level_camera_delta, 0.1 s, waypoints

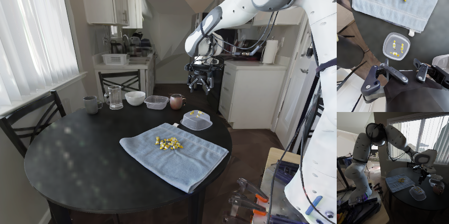R 181 307 972, 0 100 -1, -88 0 48, 88. Camera 496, 0 40 92, 100 -1 0

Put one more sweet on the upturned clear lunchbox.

R501499501500501500499
